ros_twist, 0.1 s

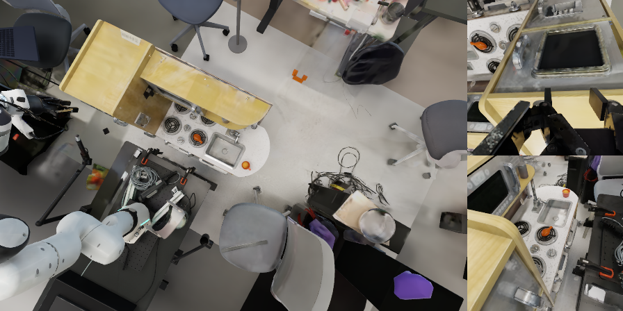R 386 410 474, 39 -18 -90, 14 98 -13, 50. Camera 492 -351 1275, 7 4 -100, 49 -87 0

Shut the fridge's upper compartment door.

twist: {linear: {x: 0.000, y: 0.000, z: 0.000}, angular: {x: 0.00, y: 0.00, z: 0.00}}
gripper: {position: 0.088}
